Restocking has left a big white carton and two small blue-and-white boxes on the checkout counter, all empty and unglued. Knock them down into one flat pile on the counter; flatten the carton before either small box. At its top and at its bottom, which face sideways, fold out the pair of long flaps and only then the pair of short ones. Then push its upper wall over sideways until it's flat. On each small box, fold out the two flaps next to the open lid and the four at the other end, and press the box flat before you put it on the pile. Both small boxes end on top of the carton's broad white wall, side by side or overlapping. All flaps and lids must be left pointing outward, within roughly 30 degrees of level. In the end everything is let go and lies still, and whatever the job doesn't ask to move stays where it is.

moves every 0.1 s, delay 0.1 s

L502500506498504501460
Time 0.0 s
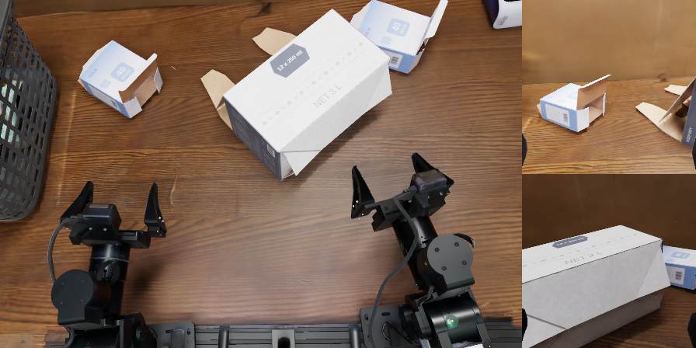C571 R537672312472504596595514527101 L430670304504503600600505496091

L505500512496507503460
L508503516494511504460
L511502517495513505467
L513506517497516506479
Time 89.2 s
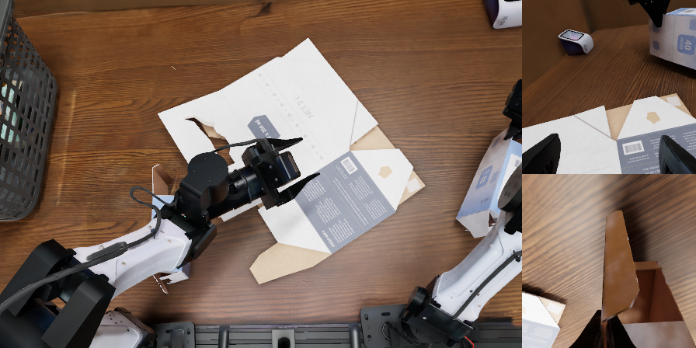C571 R596691328486598487583505444002 L507676316587519546541525412060

R504506494496502499499 L503503497
R504506494497501499499 L503502497
R504507495 L502500498
R504509495 L502500498
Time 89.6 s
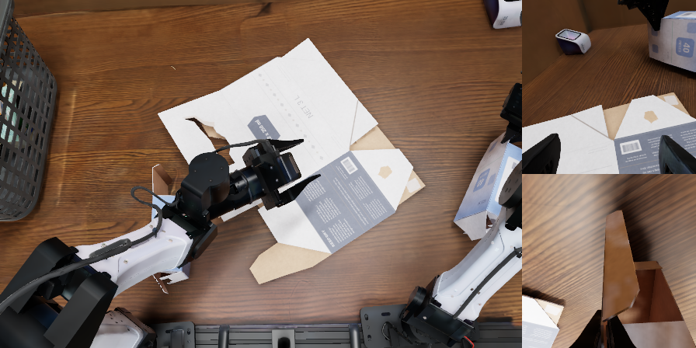C571 R596693327485598485582504444002 L508677316587519545540524412060

R505510496
R505509496
R505505496
R505503496
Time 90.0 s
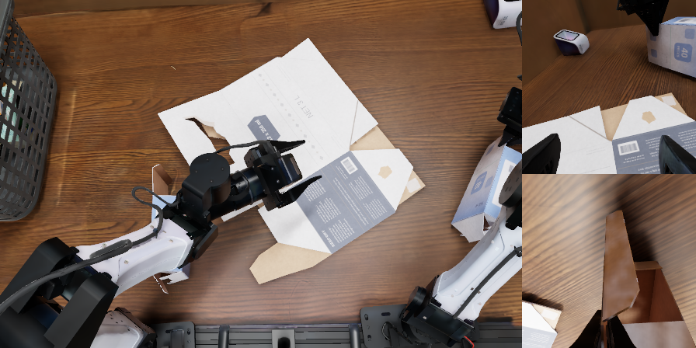C571 R596695327485598485582504444002 L508677315587519545540524412060

R505501496
R505501496
R505501496
R505500496
R505500497
R504500498
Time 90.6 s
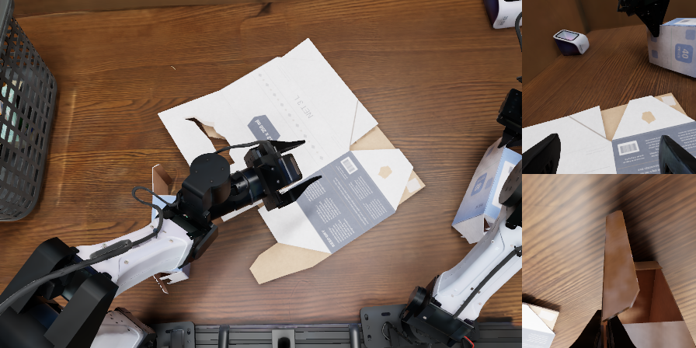C571 R596695327485598484583503444002 L508677315587519545540524412060

R502500499
hold
hold
hold
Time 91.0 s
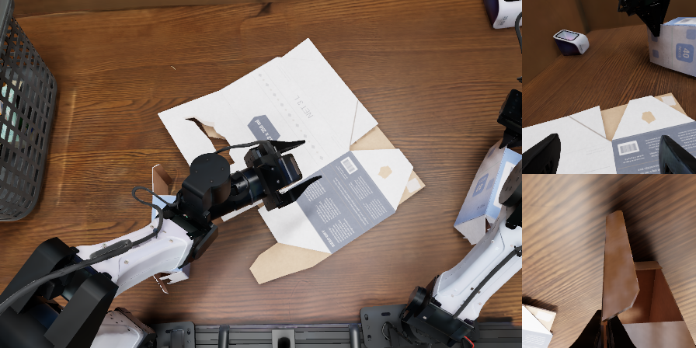C571 R596695327486598484583502444002 L508677315587519545540524412060

hold
R502493502501501499540
R503487504502501499540
R505463505504501498540
R508439505506500496540
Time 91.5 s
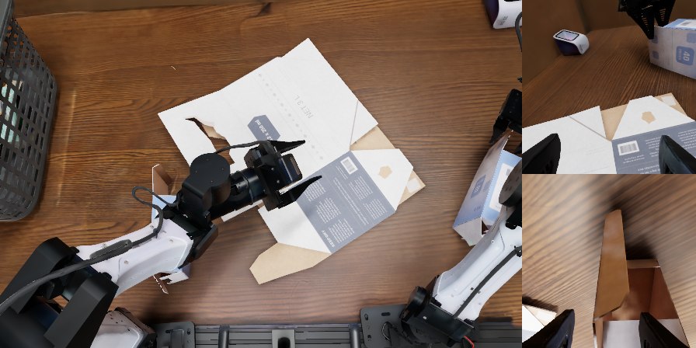C571 R596693326486597483583502444050 L508677315587519545540524412060

R504448493509499494538
R498468478510497493518
R491481466508495495500
R489485462507493495500
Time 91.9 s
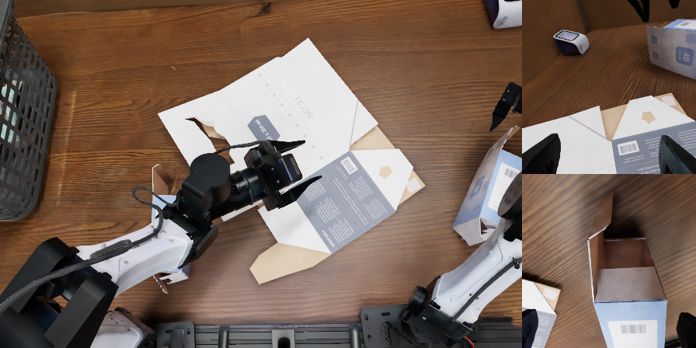C571 R595682321490599488582502443087 L508677315587519545540524412060

R489489462506492495500
R489491464505492496500
R494491477504493497500
R496490482505493496500
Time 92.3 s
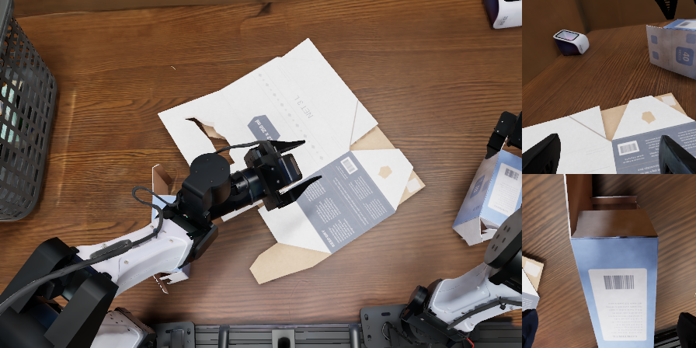C571 R592681309493599491585501448087 L508677315587519545540524412060

R496490483505494496500
R495488482505495496500
R497487485506495496500
R498489488506495497500
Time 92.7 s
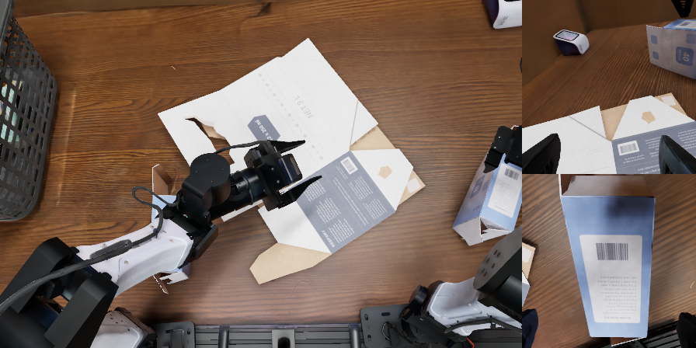C571 R590680303496600494587500451087 L508677315587519545540524412060

R498491489505496497500
R498492491504496497500
R497491492504496497500
R498491492504496497500
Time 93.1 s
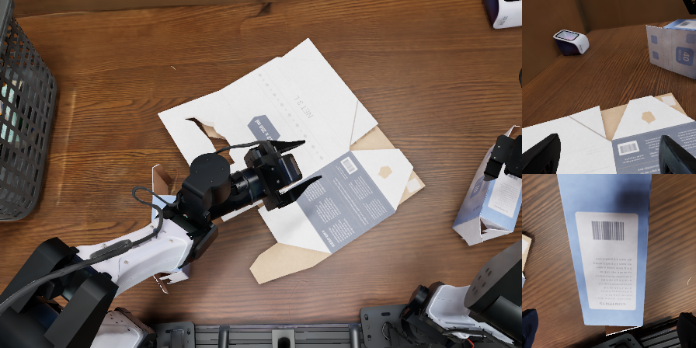C571 R589680301497600495588500452087 L508677315587519545540524412060

R499492492504497497500
R500493495504497498500
R500493497503498498500
R500494499503498498500
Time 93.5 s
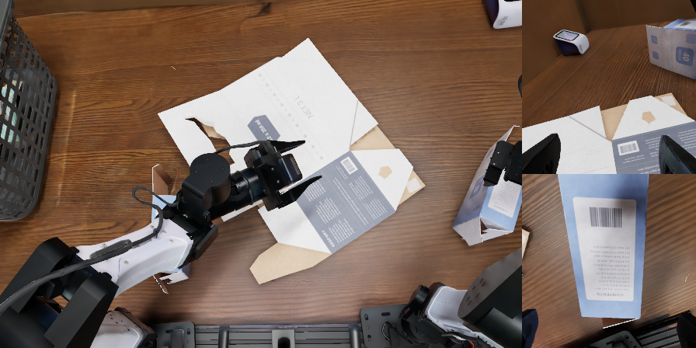C571 R589679299498600496588500453087 L508677315587519545540524412060

R500494499503498498500
R500494499503498498500
R500493499503498498500
R500494500503498499500
R500497500
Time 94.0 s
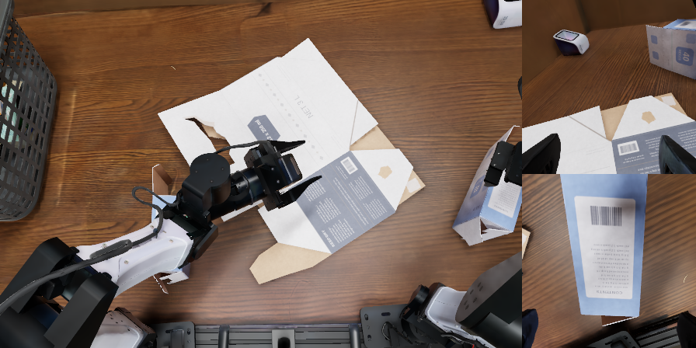C571 R589678299500600498589500454087 L508677315587519545540524412060

hold
hold
hold
R499515501500499500500
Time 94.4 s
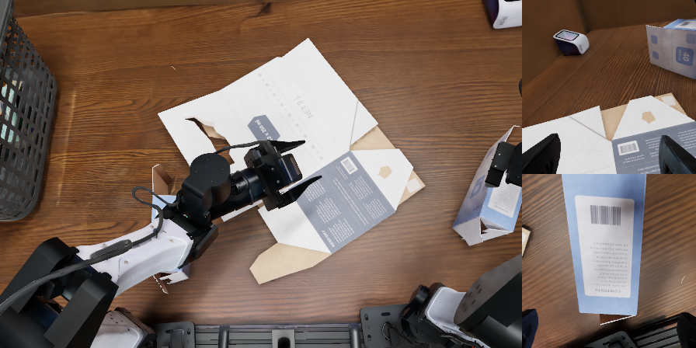C571 R589678299500600499589500455087 L508677315587519545540524412060

R498530501500498500500
R495533498498497501500
R494531496497497502500
R495527498497497502500
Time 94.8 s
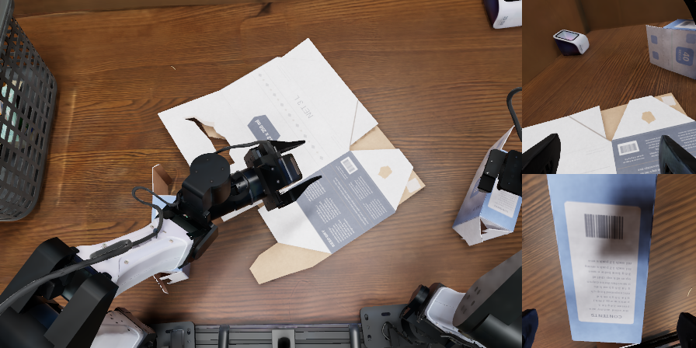C571 R589687299500600500590500456087 L508677315587519545540524412060

R495525498497497503500
R495523498497498503500
R495521499496498503500
R495519498496498503500
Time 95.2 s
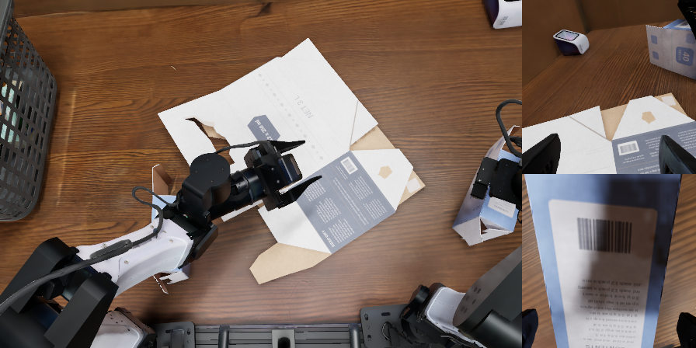C571 R589693298500600499590500457087 L508677315587519545540524412060

R496517499496498503500
R496515499496498503500
R497507500498499501500
R499500500500499500500
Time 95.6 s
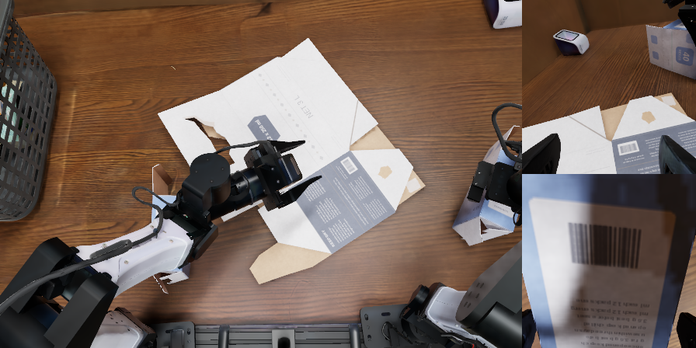C571 R589696298499600498591500458087 L508677315587519545540524412060

hold
hold
R498499501
R498499501
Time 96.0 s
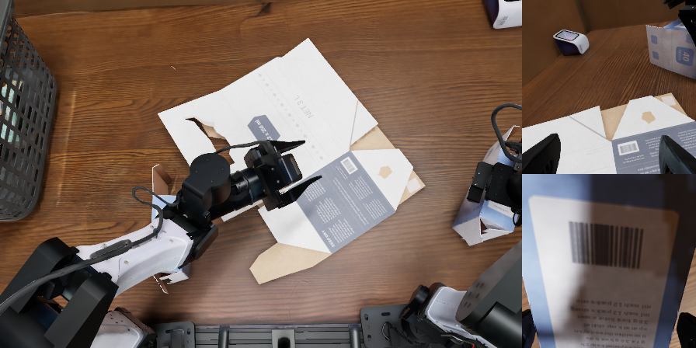C571 R589696298499600499591500458087 L508677315587519545540524412060

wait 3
R499500500500500500460 L512495507501500499500
R499500500500500500460 L525491514502499498500
R499500500500500500460 L535484521504499497500
R499500500500500500460 L529478522505498496500
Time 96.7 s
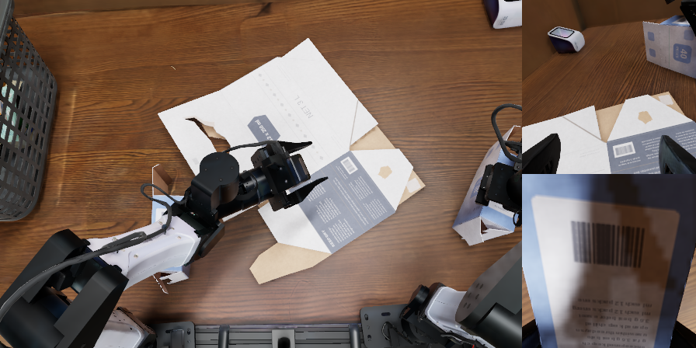C571 R589696298500600499591500458061 L514678317588521543538525411060

R499500500500500500460 L512489513502498498500
R499500500500500500460 L498503505499499500500
R501495503501500499490 L497504502
R503490505 L498504501
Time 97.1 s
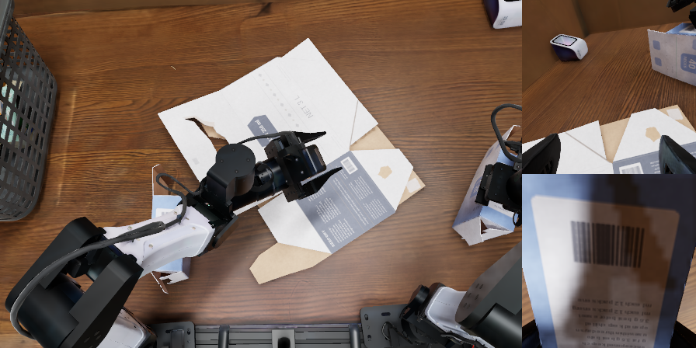C571 R588696298500600499591500459061 L517677319588519544539526412060

R503475504 L498503501
R504461505502501498490 L498503501
R506452508504501497490 L498503501
R506464508505501497490 L498503500
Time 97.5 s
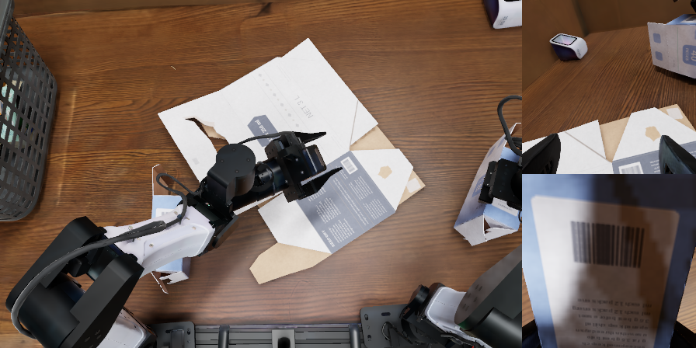C571 R588685298499600498591500459061 L517677319587519544539526412060

R506480508504520497490 L498502500
R504492505502540499490 L498502500
R503494503501557500490 L499501501
R503494504502565500490
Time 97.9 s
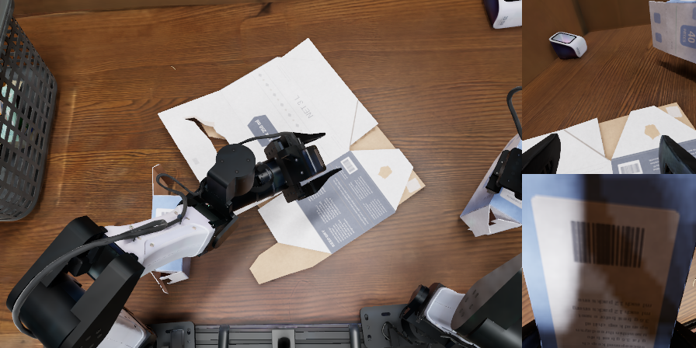C571 R589683299500600500577500437061 L517678319587520544539525412060

R491493513501549502490
R479492522502531505490
R471492530502517506490
R477495526502511506490
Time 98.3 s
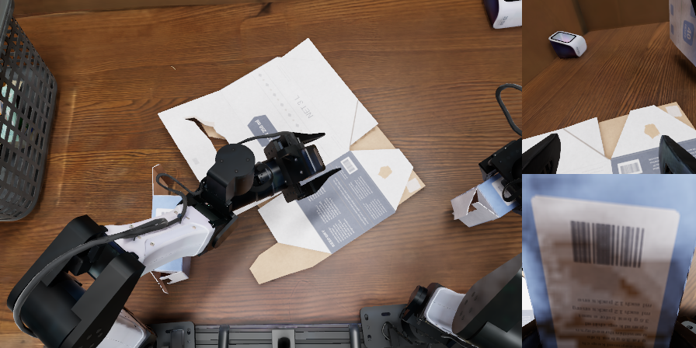C571 R583682303498600501551502414061 L517678319588520544539525411060

R475496526501508507490
R472495526501507507490
R467493531502505508490
R476494524501506507490
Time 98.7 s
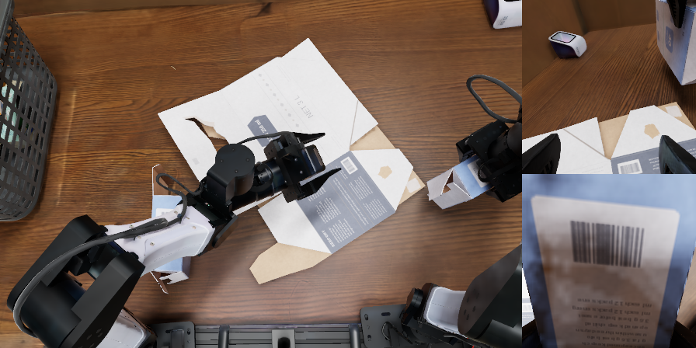C571 R573680310492600503548506413061 L517678319588520544539525411060

R476494524501506506490
R473493526501505506490
R468491531502504506490
R477493524501505505490
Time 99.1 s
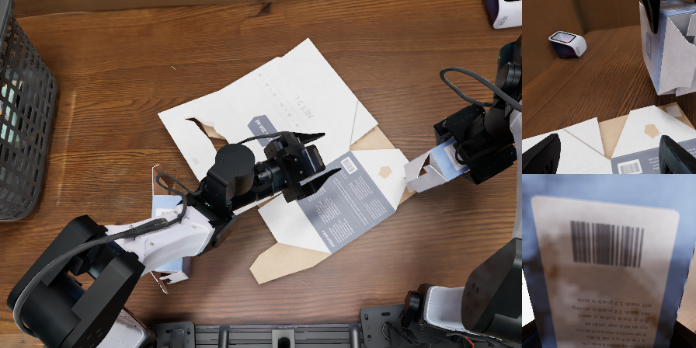C571 R564678317487599505548510413061 L517678319588520544539525411060

R477494525502505505490
R475493528502505506490
R469492533503504506490
R476494528503504505490
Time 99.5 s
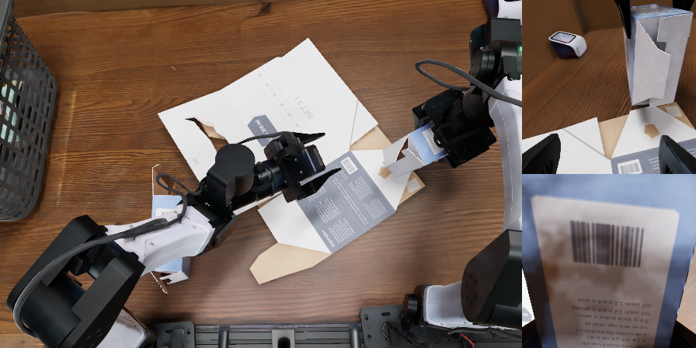C571 R555676324483598507546514413061 L517678319588520544539525411060

R474494526503505505490
R471492525503505505490
R472492525503505505490
R475494524502505505490
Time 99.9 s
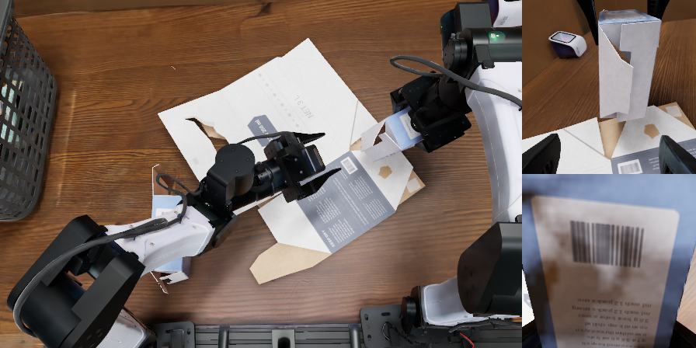C571 R545674330479597511545519413061 L517678319588520544539525411060

R480495523501505504490
R482496523501504504490
R485497521501503504490
R488497519501503503490
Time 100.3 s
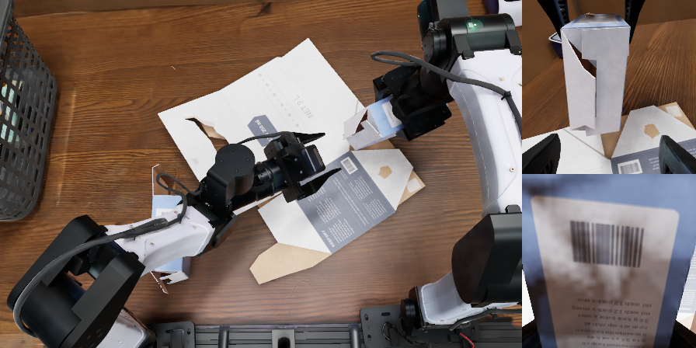C571 R540672333477597511543521412061 L517678319588520544539525411060

R490498517501503503490
R491498516501502502490
R491498515501502502490
R491499515501502502490
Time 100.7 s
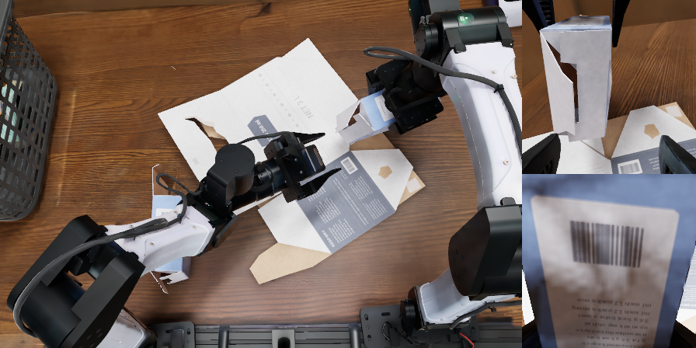C571 R537672336476596512542522412061 L517678319588520544539525411060

R491499515501502503490
R494499514501502502490
R496500512
R497500511
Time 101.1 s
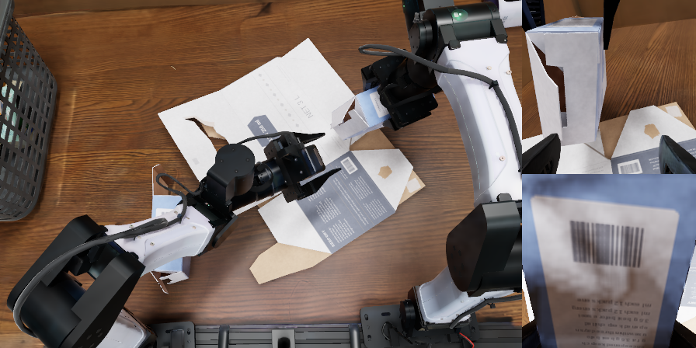C571 R536671337475596513541522412061 L517678319588520544539525411060

R497500511
R497500511
R498501510
R499502507
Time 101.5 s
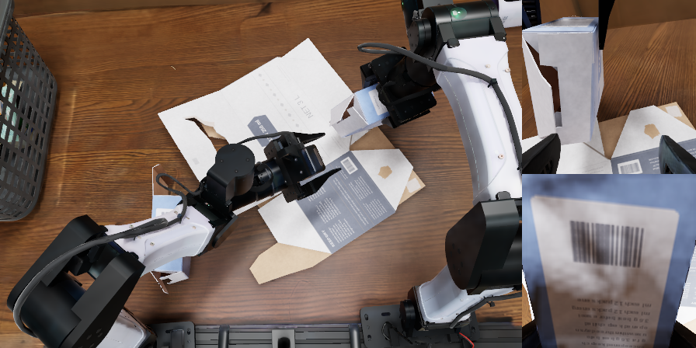C571 R535671338475596513541523412061 L517678319588520544539525411060

R499500504
R499499503
hold
hold
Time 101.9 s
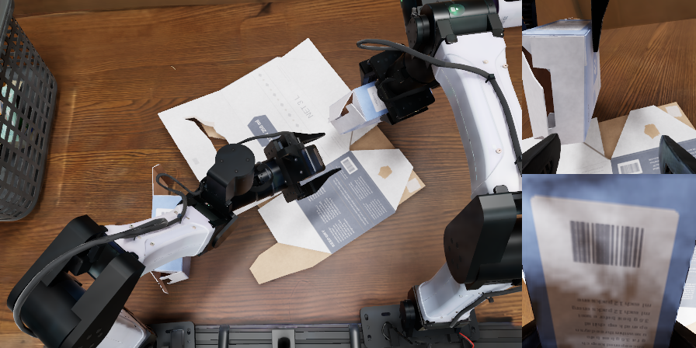C571 R535671339474596514540523411061 L517678319588520544539525411060

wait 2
L512495508504500499500
L524491516509499498500
L525490516509499499500
L524496513506499501500
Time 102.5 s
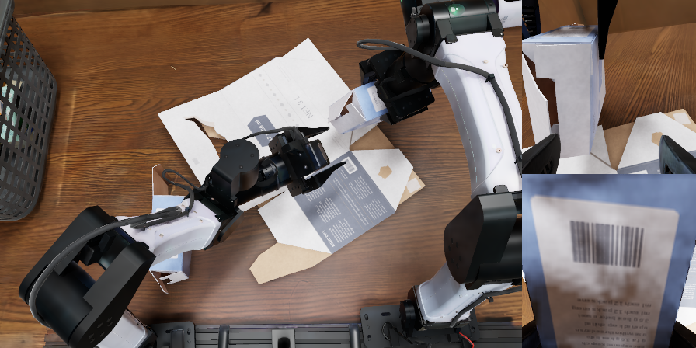C571 R535671339474596514540523411061 L521677323588516546540528413060

L522501510503500502500
L515496509502500501500
L506489507503501500500
L499483507504501499500
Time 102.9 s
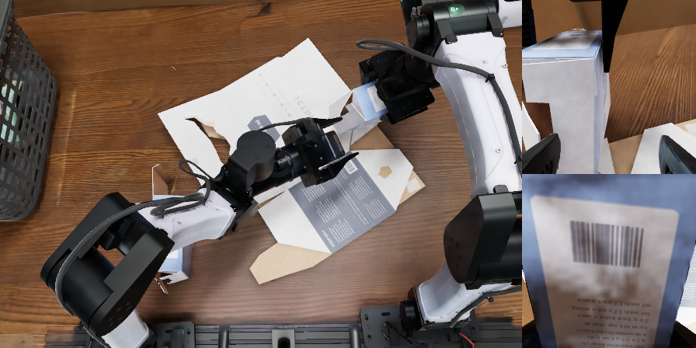C571 R535671340474596514540523411061 L525677326587516546540529413060

L497480509504501499500
L494488514503501501500
L492493518502501501500
L497493516
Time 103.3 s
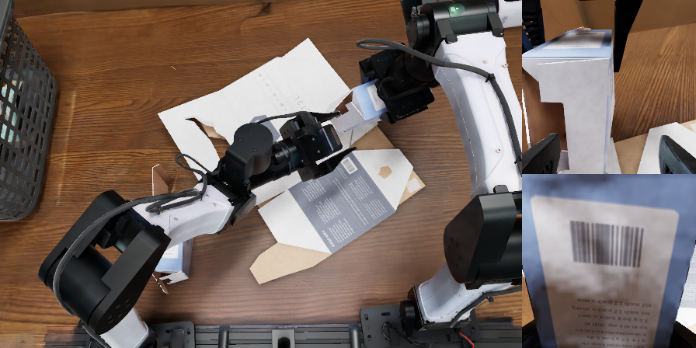C571 R535671340474596514540524411061 L522676330587517546540529413060

L502495512
L512499508501501502500
L517500506
L517500505
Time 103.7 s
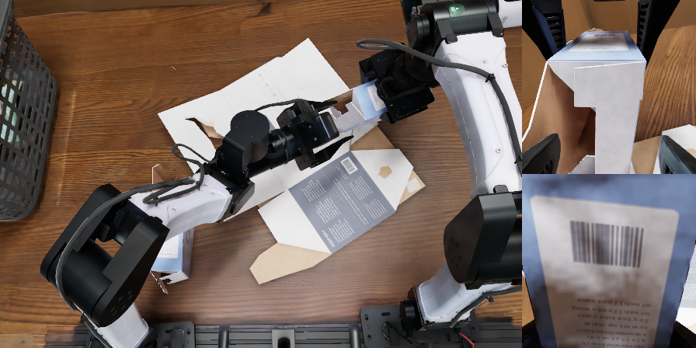C571 R535671340474596514540524411061 L523676334587517546540529413060

L515500503
L515501501
L511503499
L506505498
